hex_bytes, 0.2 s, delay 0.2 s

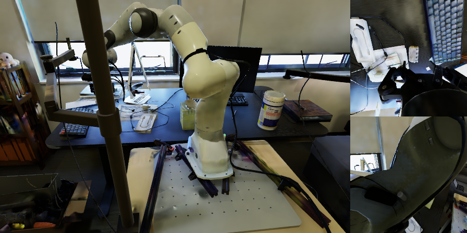R -438 495 1138, 0 100 0, -100 0 9, 77. Camera 628, 0 48 88, 100 0 0

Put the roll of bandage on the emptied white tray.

8038069A58008008001D7
